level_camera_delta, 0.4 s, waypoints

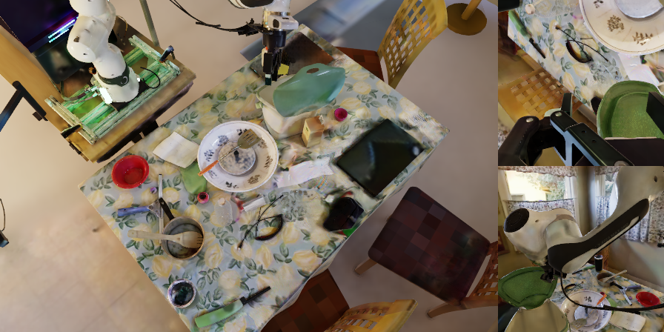R 74 958 788, -5 78 -63, 30 61 73, 74. Camera 1369, 0 90 44, 100 0 0

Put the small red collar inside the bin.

R437544467509523489499
